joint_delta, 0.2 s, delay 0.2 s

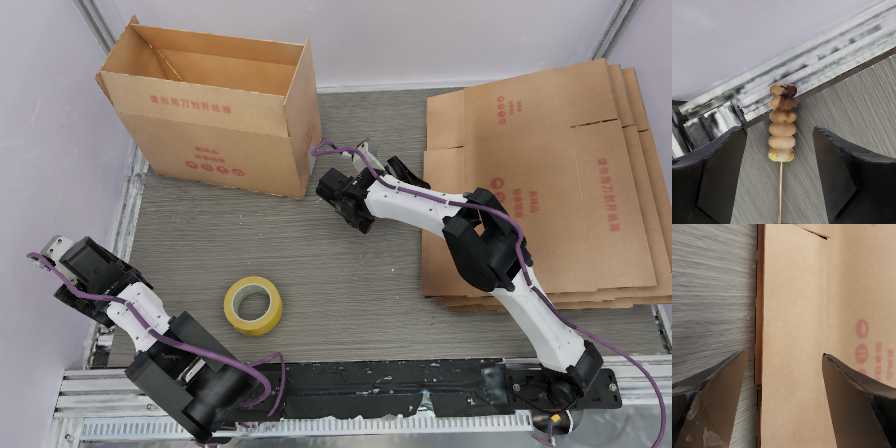R joints 49 141 113 -58 66 27, 405 -60 74, 71 -57 -42, -5 -63 78, 63. L joints 50 65 30 -6 -12 -9, 174 559 99, 32 70 -64, 91 -42 -1, 54. Camera -148 64 963, 47 4 -88, 0 -100 -5

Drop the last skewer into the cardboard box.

R500500500500500500499 L502504496499503498500
